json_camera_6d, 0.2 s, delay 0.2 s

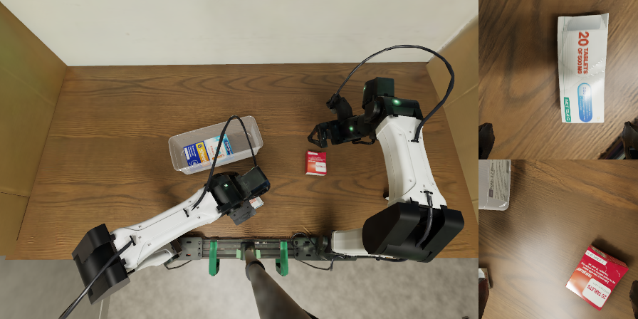R 259 -75 702, -38 8 92, 89 -23 39, 93. L -7 127 720, 9 19 98, 51 83 -21, 82. Camera 838, -1 -32 -95
{"right": {"position": [0.259, -0.075, 0.702], "rotation": [-0.243, -0.970, -0.017, 0.893, -0.231, 0.386], "gripper": 0.093}, "left": {"position": [-0.007, 0.127, 0.720], "rotation": [0.853, -0.522, 0.021, 0.514, 0.832, -0.210], "gripper": 0.082}}

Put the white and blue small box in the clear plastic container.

{"right": {"position": [0.325, -0.079, 0.707], "rotation": [-0.331, -0.943, -0.040, 0.875, -0.322, 0.361], "gripper": 0.094}, "left": {"position": [0.020, 0.140, 0.721], "rotation": [0.840, -0.536, 0.082, 0.536, 0.800, -0.267], "gripper": 0.081}}
